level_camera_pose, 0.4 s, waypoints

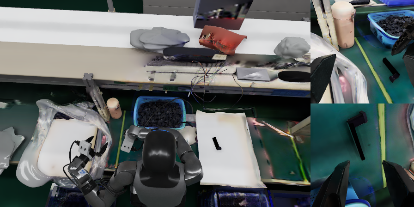R -131 993 370, -25 96 16, -93 -28 26, 40. L -269 902 317, 44 26 86, 90 -7 -44, 82. Camera 1074, 1 86 51, 100 -2 0
R467748342475596516407472526040 L433726329544526586590493456082

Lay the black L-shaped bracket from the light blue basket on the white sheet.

R466763344475596515408472526040
